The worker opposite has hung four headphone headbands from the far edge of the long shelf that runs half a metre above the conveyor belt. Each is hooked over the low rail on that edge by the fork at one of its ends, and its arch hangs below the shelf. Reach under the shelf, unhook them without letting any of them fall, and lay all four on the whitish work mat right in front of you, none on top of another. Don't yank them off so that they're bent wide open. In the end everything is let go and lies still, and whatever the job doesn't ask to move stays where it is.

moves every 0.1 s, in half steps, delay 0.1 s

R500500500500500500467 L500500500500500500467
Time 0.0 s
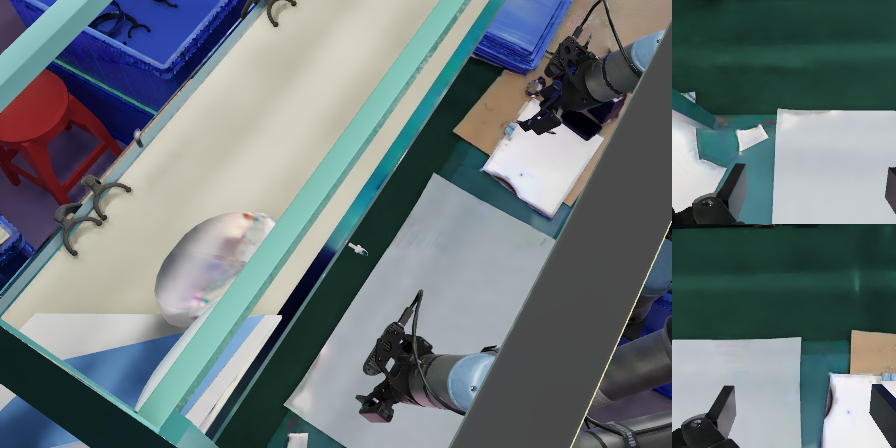C565 R602777442456587525553502585087 L520779310458588524553503585088

R500500500500500500467 L500500500500500500467
R500500500500500500468 L500500500500500500468
R500500500500500500485 L500500500500500500483
hold
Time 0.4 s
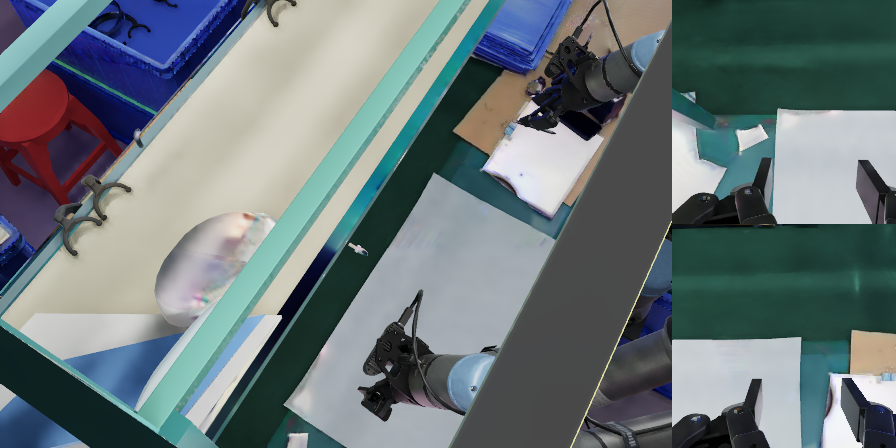C565 R602777442456587525553502585054 L520779310458588524553503585055

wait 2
R496500501
R485506503500500503500
R470514507
R454524511500500507500
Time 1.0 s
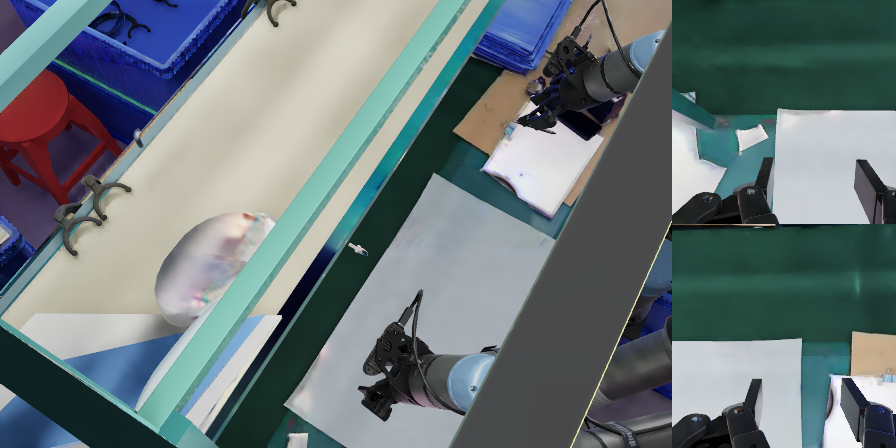C565 R600778442455586525552503585054 L520779310458588524553503585055

R441532513499500508500
R430540516499498513500
R426546516499498513500
R422554519501498514500
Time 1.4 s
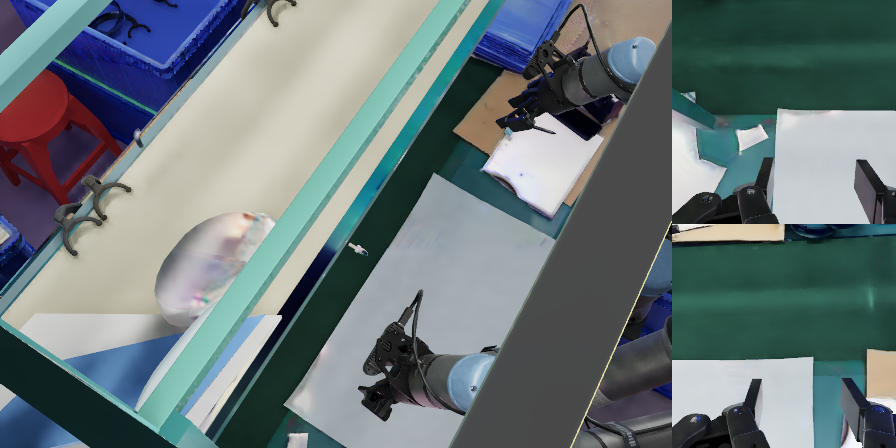C565 R588784445449583524551507586054 L520779310458588524553503585055

R421560520499498516500
R424566520499498516500
R428568520499498516500
R435570519500498517500
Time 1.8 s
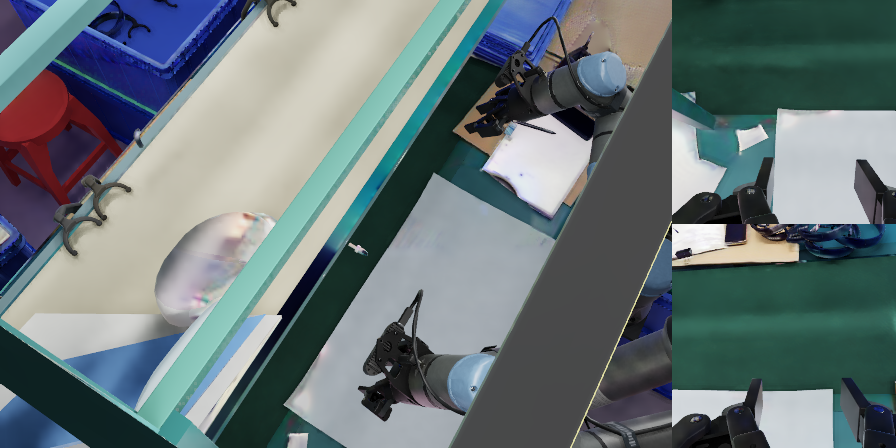C565 R574796448441577523550512586054 L520779310458588524553503585055

R442570519500498517500
R452570515503498518500
R462568512502498516500
R471566511502498516500
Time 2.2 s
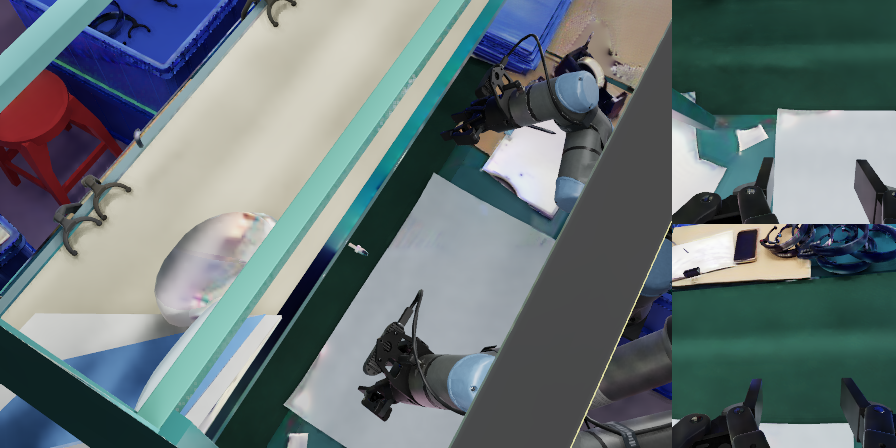C565 R564808451432570523547517587054 L520779310458588524553503585055

R480560510502498516500
R486556505502498516500
R492550503502498513500
R497542502501498512500
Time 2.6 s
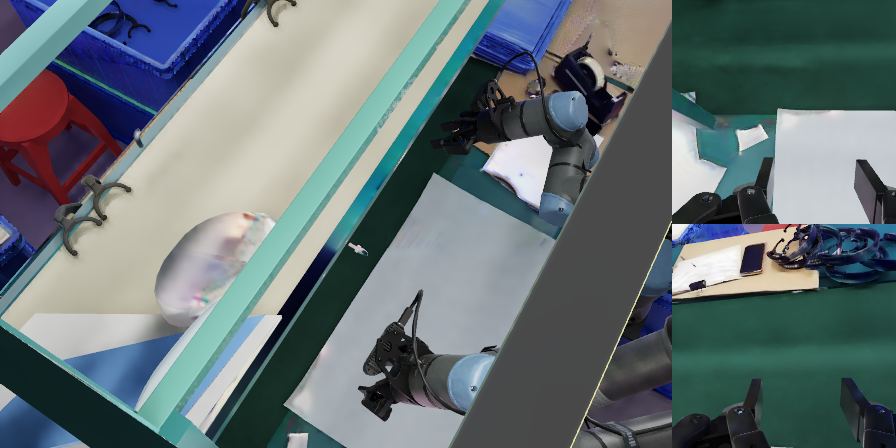C565 R561818452425563523544520588054 L520779310458588524553503585055

R501534502501498509500
R503528500501498509500
R503520500502498506500
R503512500
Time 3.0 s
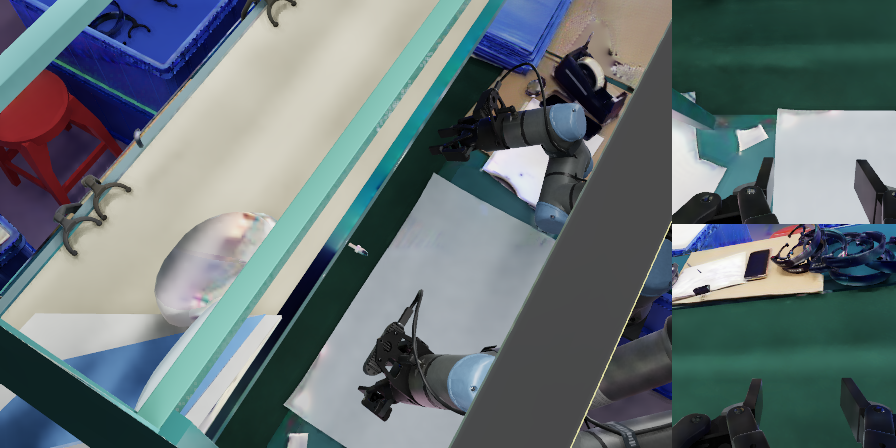C565 R561823453422558523542522588054 L520779310458588524553503585055

R502506499
hold
hold
hold
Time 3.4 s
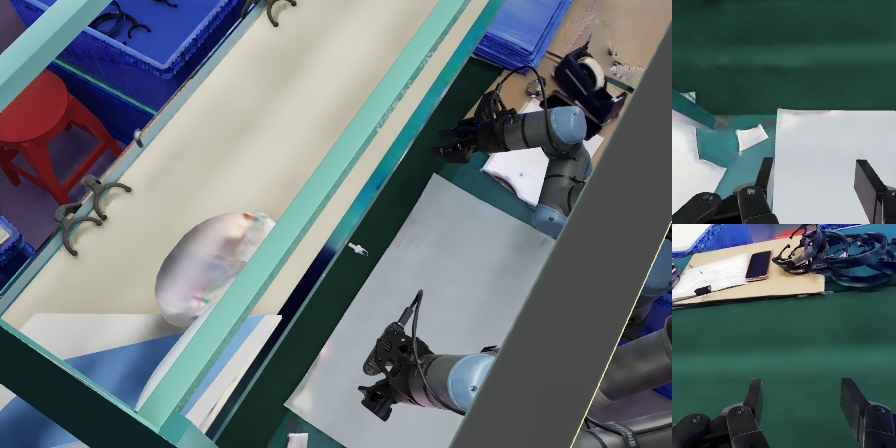C565 R562824453422558522541522588054 L520779310458588524553503585055

hold
R492494503500500503500
R469478512501500509500
R434454525506498518500
R400432540510498527500
R379418550513498535500
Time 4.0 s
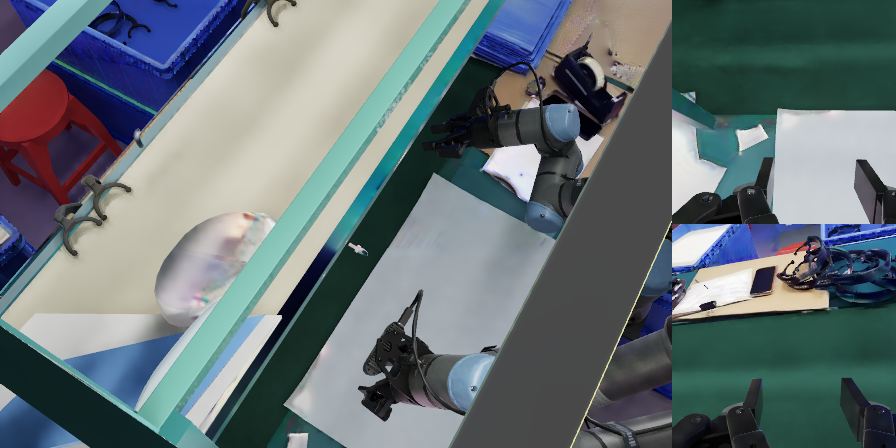C565 R552817456416549523539523589054 L520779310458588524553503585055

R366412557515498541500
R364414561517496547500
R368420560519496550500
R380434559521496549500
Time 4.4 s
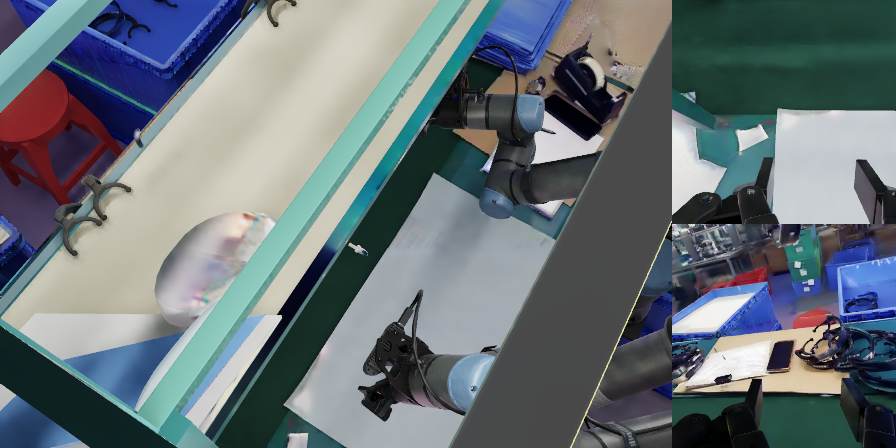C565 R528802467406521525530524592054 L520779310458588524553503585055

R394450554522498548500
R413468547521498546500
R432484539522498544500
R453498531520496538500
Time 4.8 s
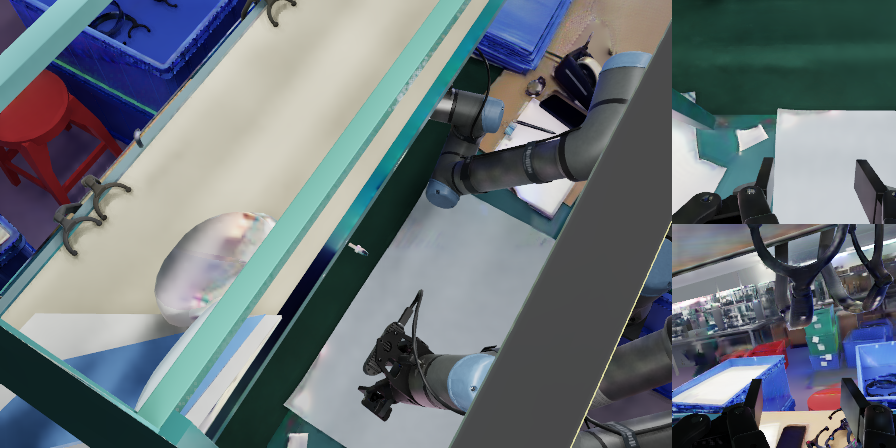C565 R511794475404489525522519596054 L520779310458588524553503585055

R468506523518498532500
R482510516512498523500
R490508510508500514500
R496504505502500506500
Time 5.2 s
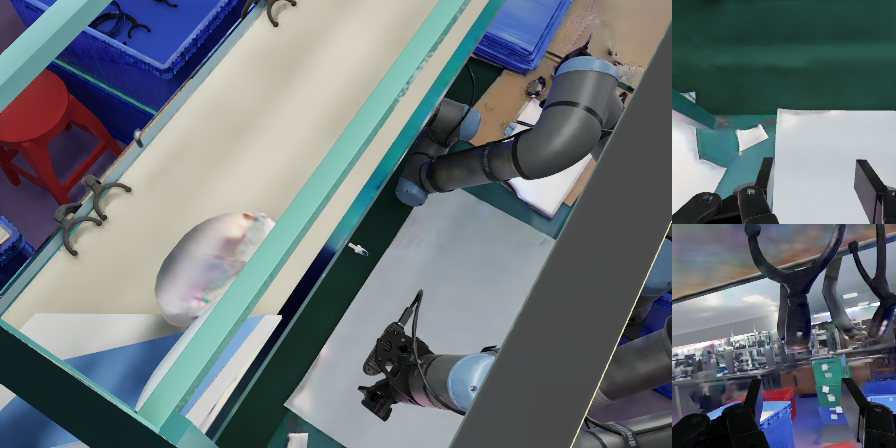C565 R506795479407472522519514597054 L520779310458588524553503585055

hold
hold
hold
hold
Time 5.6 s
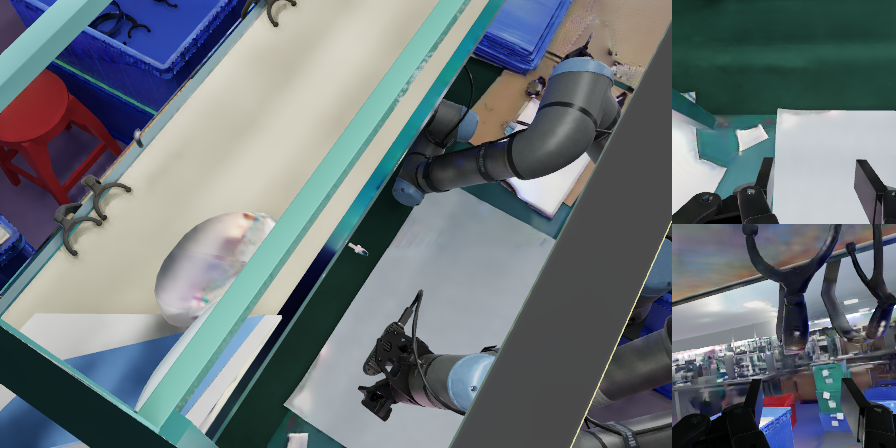C565 R506796479407471522519514597054 L520779310458588524553503585055

R473488507
R420458523
R374428534501500502500
R386430530
R439462514
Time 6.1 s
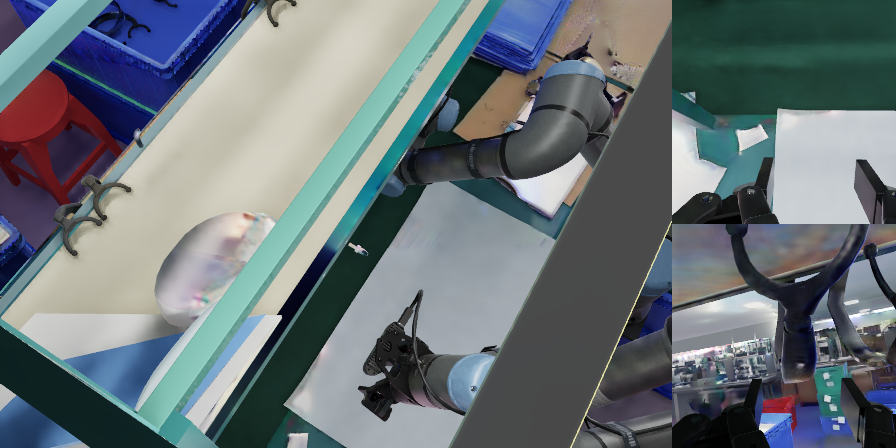C565 R489786483407470522518513597054 L520779310458588524553503585055

R485492503
hold
hold
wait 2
R500500500500500500460
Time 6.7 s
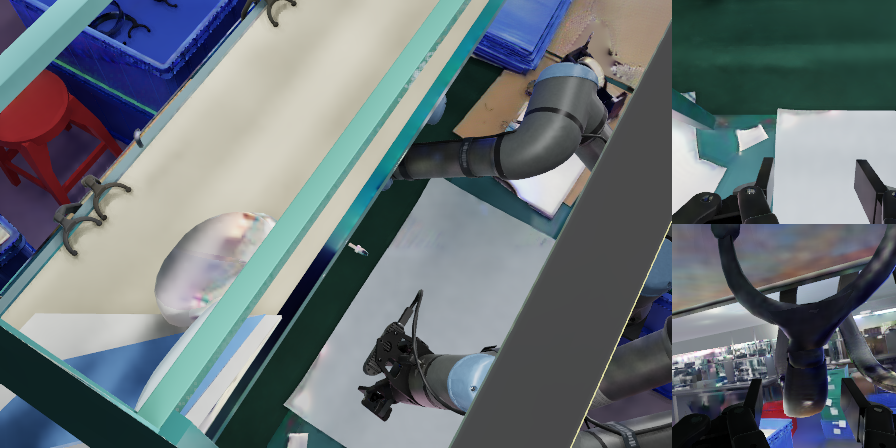C565 R487785484407470522519514597054 L520779310458588524553503585055

R498498501501500502460
R498498501501500502460
R498498501501500502464
R498498501501500502479
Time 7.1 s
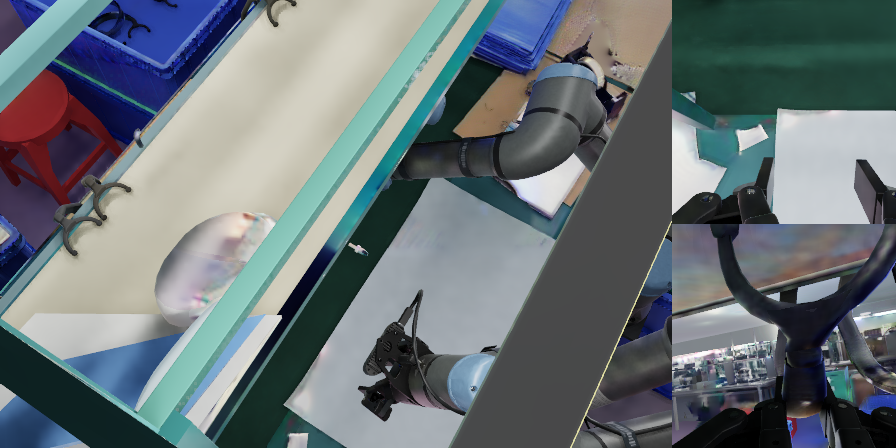C565 R487784484407470522518513597021 L520779310458588524553503585055

R498498501501500502479
R494492502506500508479
R490488503509500513490
R482484506514500519490
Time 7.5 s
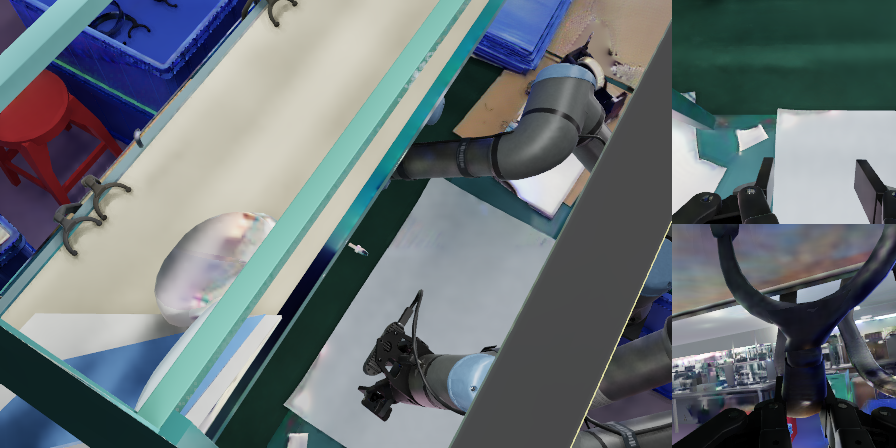C565 R486783484409465521518511598021 L520779310458588524553503585055

R480484507512500521490
R487490507508500514490
R497496502505500506490
hold
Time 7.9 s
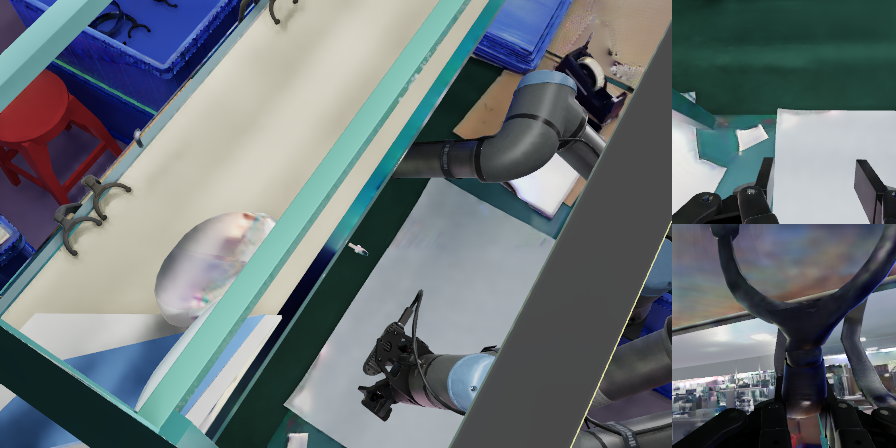C565 R483781485412456518517507598021 L520779310458588524553503585055

hold
hold
hold
R487500502
R454500504
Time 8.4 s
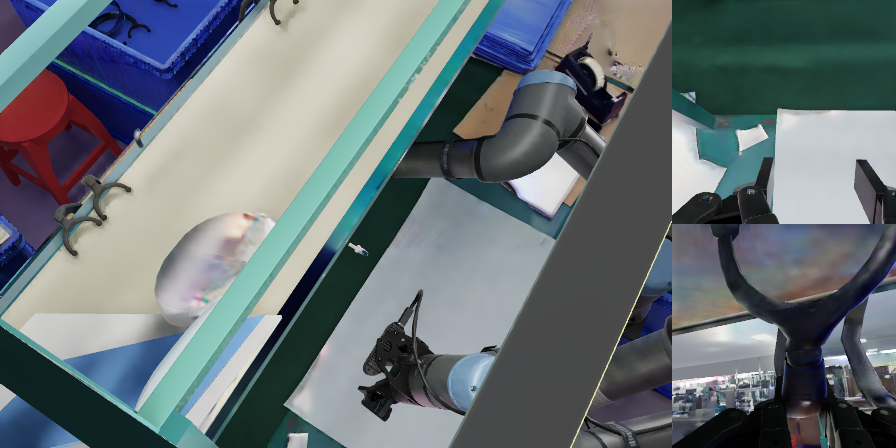C565 R483781485412456518517507598021 L520779310458588524553503585055

R413500506
R386500503
R386502498
R401502492
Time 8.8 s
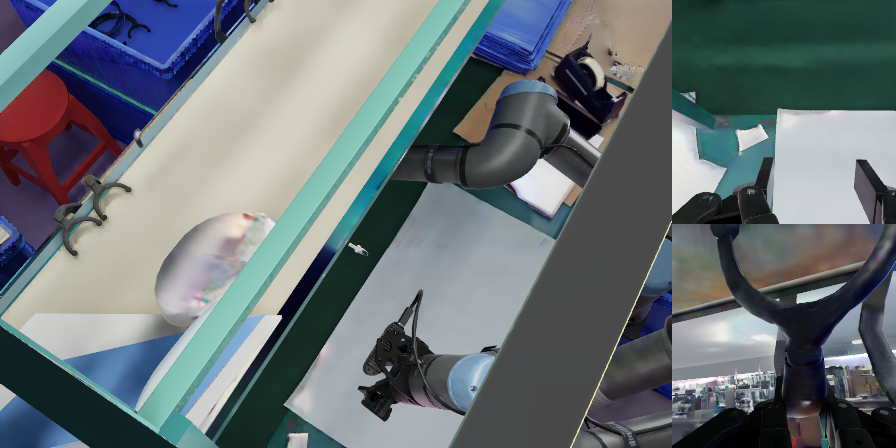C565 R466781486412456518517506598021 L520779310458588524553503585055

R435502492
R469500495
R492502499
hold
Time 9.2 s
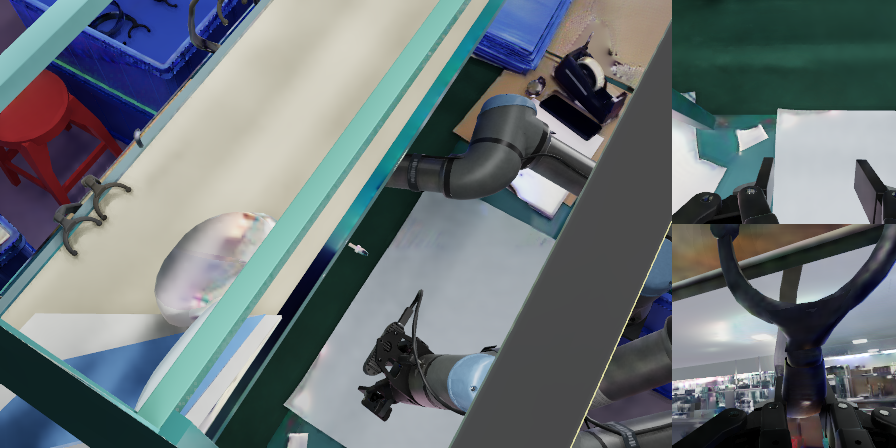C565 R458781485412456518517506598021 L520779310458588524553503585055

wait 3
R497504492499498498490
R490514480498494494490
R481530457496488488490
R477540433494482482490
R475556407491478477490
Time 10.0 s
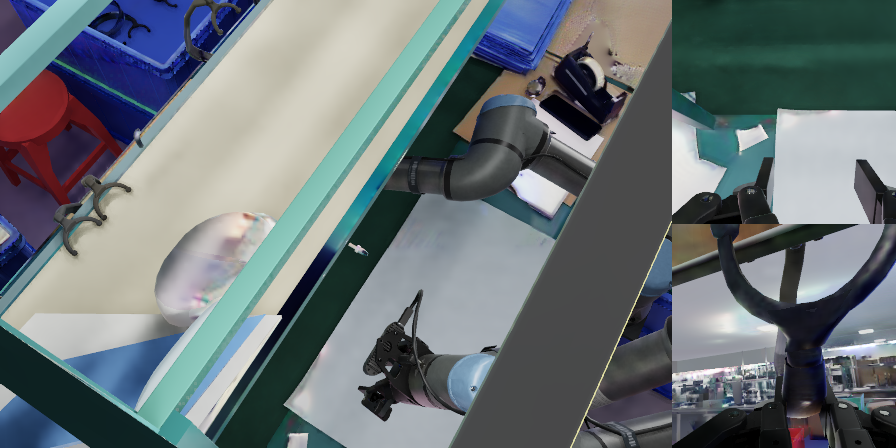C565 R455787479409462514512508599021 L520779310458588524553503585055

R476572384490472473490
R482586362489468468490
R494598344488462462490
R512608329484460457490
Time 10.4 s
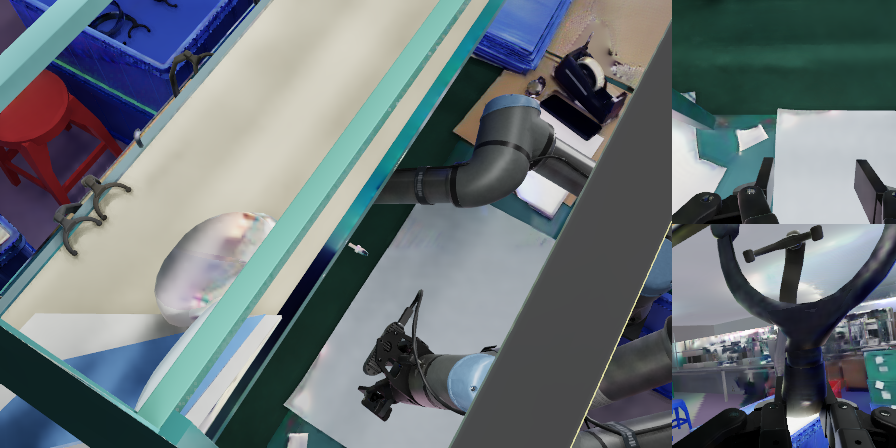C565 R451804456402482497495514599021 L520779310458588524553503585055

R535616315483458456490
R561620304481456452490
R588622297479454451490
R617618296477454448490
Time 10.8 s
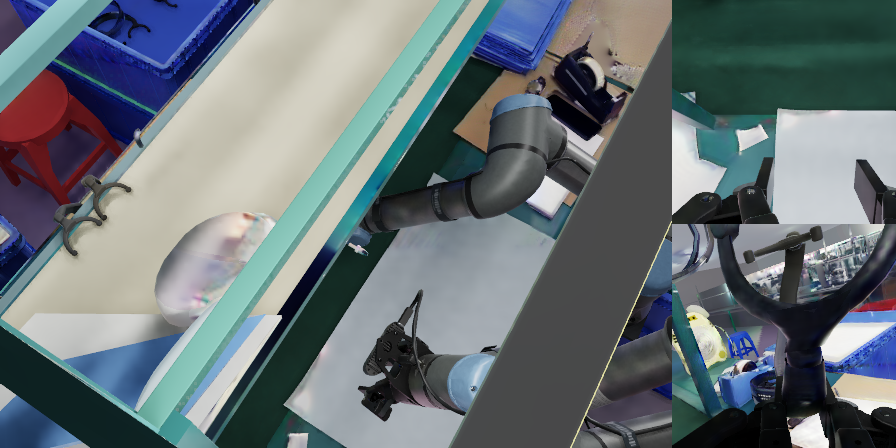C565 R460826421405510471475530592021 L520779310458588524553503585055

R643614299474456447490
R670604304473456445490
R691592314473458445490
R709578328475460444490
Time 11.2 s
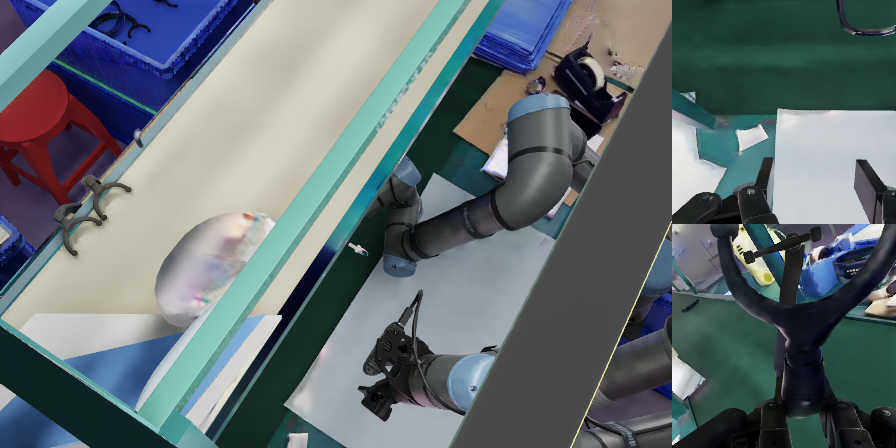C565 R489847385425532443466555576021 L520779310458588524553503585055

R720566344476464446490
R724550363475466449490
R723538382477470450490
R715524402478472452490
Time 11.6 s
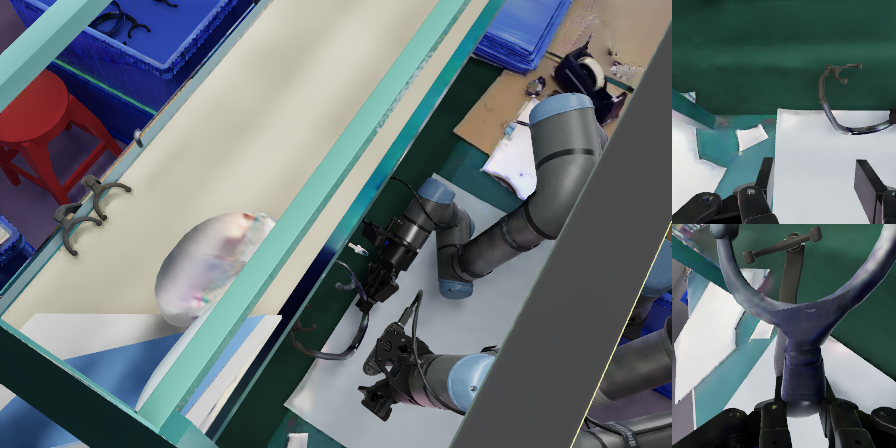C565 R529858359452543423473576559021 L520779310458588524553503585055

R701514420480476455490
R680504435482480461490
R656500450485484466490
R628496462489486474490
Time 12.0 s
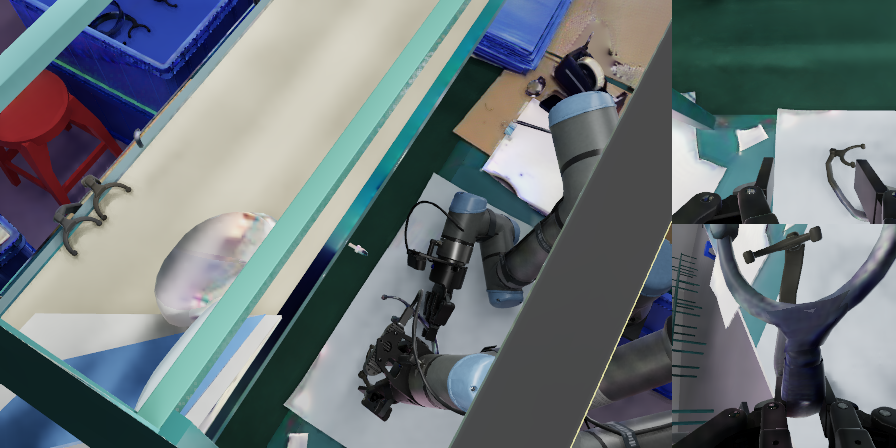C565 R563861346475543414488587547021 L520779310458588524553503585055

R593494475493490480490
R558494485495494489490
R525496494498498494490
R509498499
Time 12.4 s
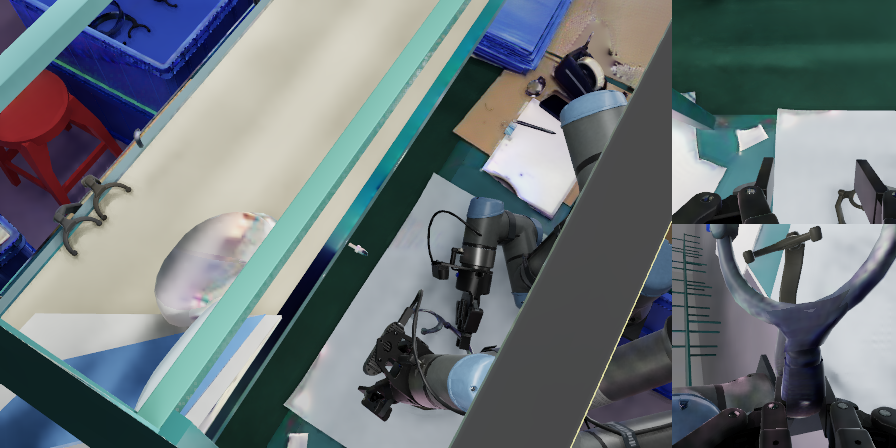C565 R576860343483542411494590544021 L520779310458588524553503585055

hold
hold
hold
R500516500
R500552500
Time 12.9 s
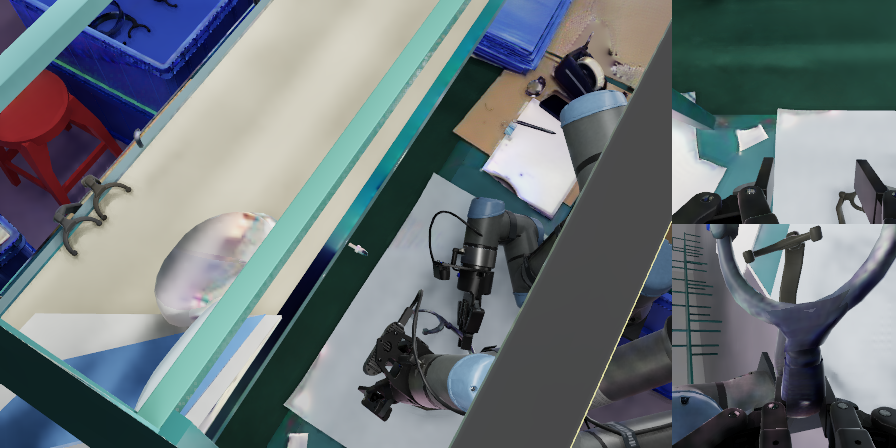C565 R576860343483542411494590544021 L520779310458588524553503585055

R500570500
R500548500
R500514500
hold
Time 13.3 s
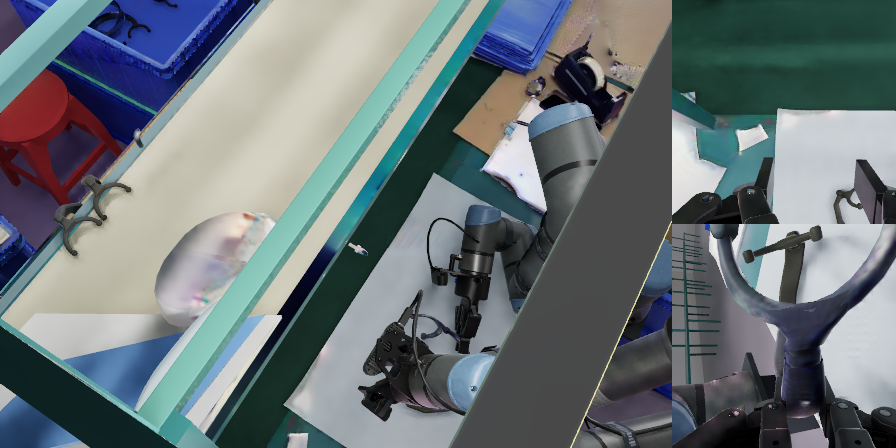C565 R576869343483542411494590544021 L520779310458588524553503585055

hold
hold
R500500500500500500533
R500502500500500500533
R500502500500500500533
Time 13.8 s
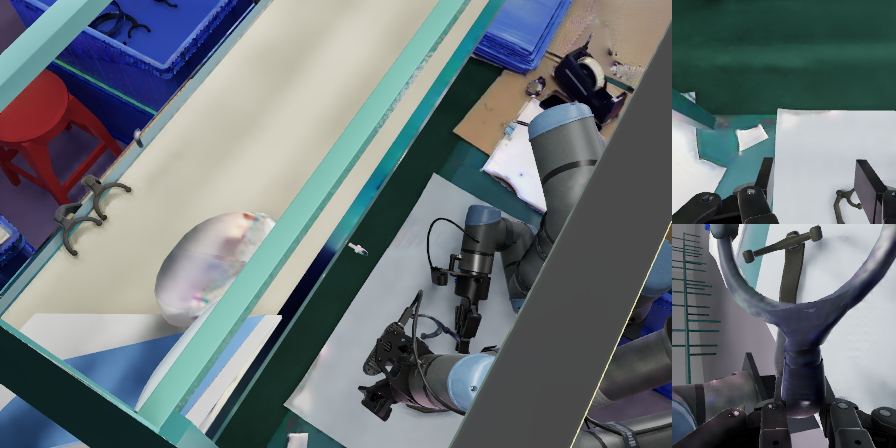C565 R576869343483542411494590544032 L520779310458588524553503585055

R500504503500500500522
R502504513500500500509
R505506524
R507502530
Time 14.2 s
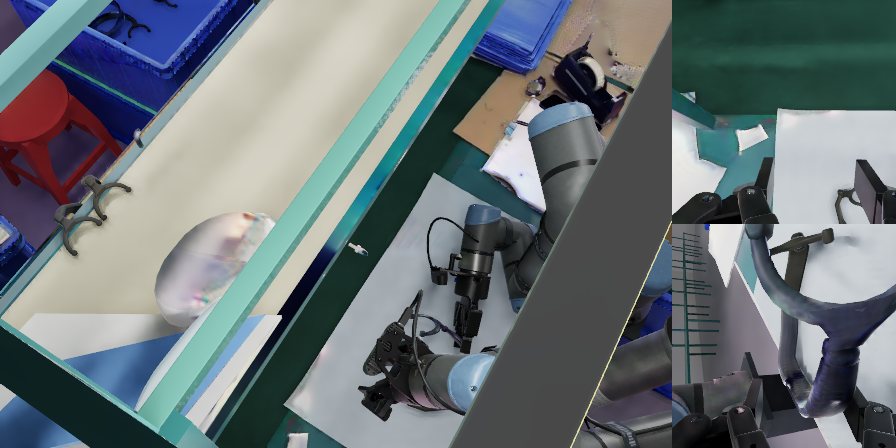C565 R576870344483542411494590544054 L520779310458588524553503585055

R508500531
R505498531
R507500530
R504500522
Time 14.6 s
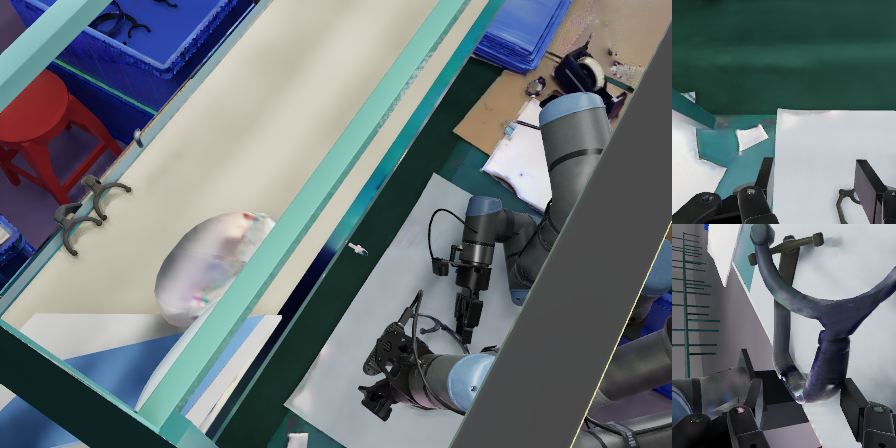C565 R577870350483543411494590544054 L520779310458588524553503585055

R505492521
R505486524
R504486519
R502482513
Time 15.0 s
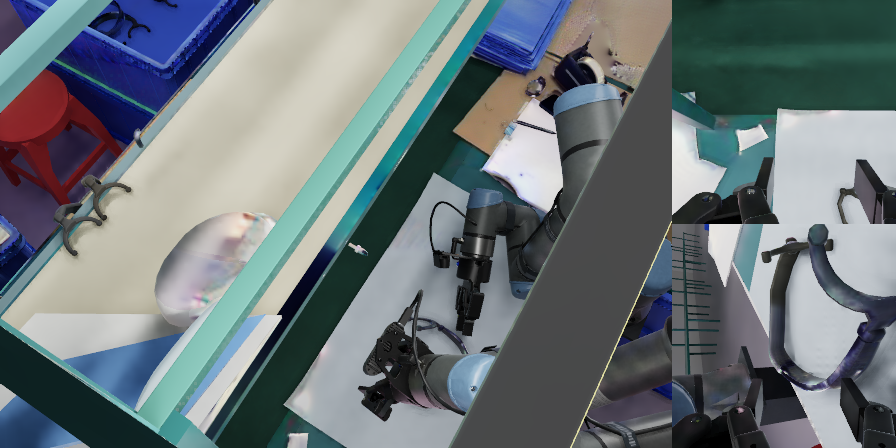C565 R578868354483542411494590544054 L520779310458588524553503585055

R501476509
R503466510
R503468510
R503472508
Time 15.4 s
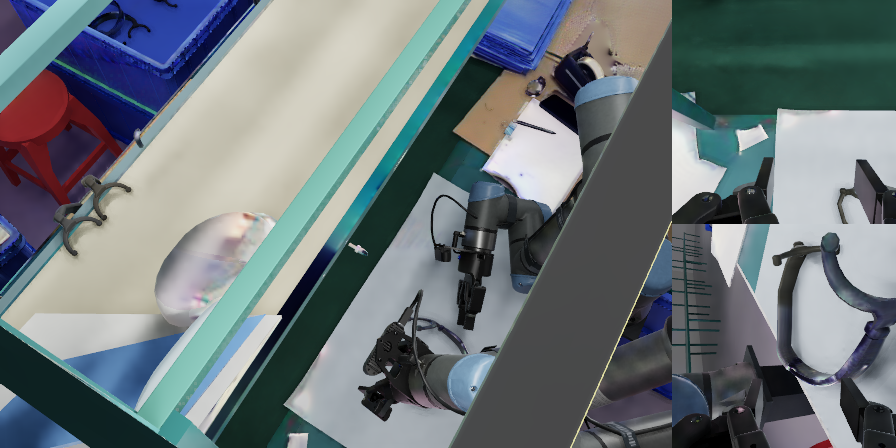C565 R578864355483542411494590544054 L520779310458588524553503585055

R502484506
R501494502
hold
hold
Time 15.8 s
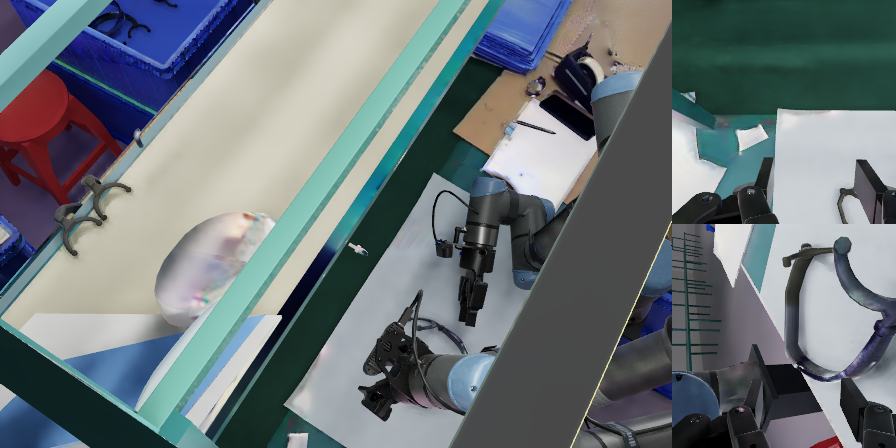C565 R578862356483542411494590544054 L520779310458588524553503585055

hold
hold
R491500504500502503500
R461498518503504510500
R419496541508508521500
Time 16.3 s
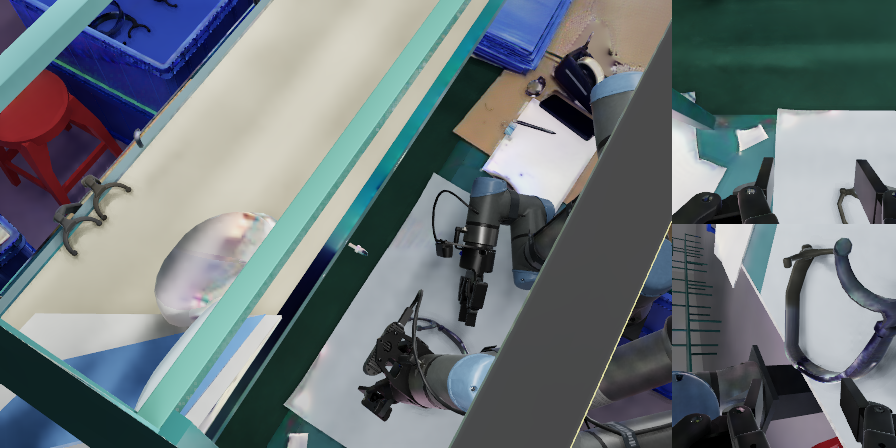C565 R577861357481542411493590544054 L520779310458588524553503585055

R374490568513514532500
R340482596519520543500
R313472624522526551500
R298460655528530559500
